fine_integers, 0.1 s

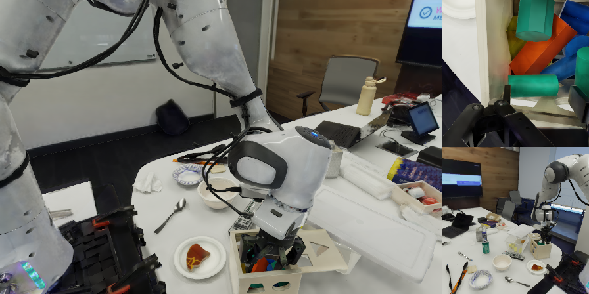R 431 -209 122, -19 8 -98, 89 -40 -20, 66. Camera 137 -514 651, 46 76 -45, 86 -51 0
43070,-20895,12215,-24912,-16118,1723,6582

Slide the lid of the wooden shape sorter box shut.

42660,-20581,14935,-24764,-16220,1657,6549
